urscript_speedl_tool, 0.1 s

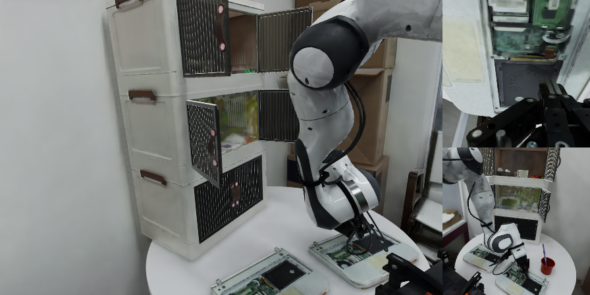R 421 530 766, 42 88 20, -45 1 90, 0. Camera 580, -2 26 97, 100 6 0

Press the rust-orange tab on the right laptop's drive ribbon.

speedl(in_tool([-0.003, 0.000, 0.000, 0.00, 0.00, 0.00]), a=5)
rq_move(255)
